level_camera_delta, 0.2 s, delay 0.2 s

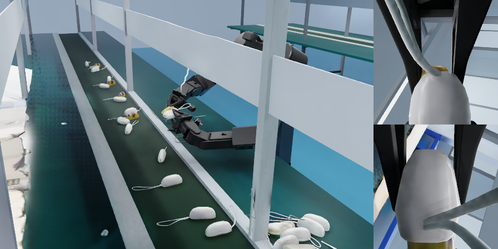R -85 575 1817, -38 14 -91, 32 -91 -27, 21. L -64 595 1784, -57 -42 71, -33 91 27, 29. Camera 808, 0 34 94, 100 0 0

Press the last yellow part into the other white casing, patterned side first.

R511506492500499499489 L501499503499501500487
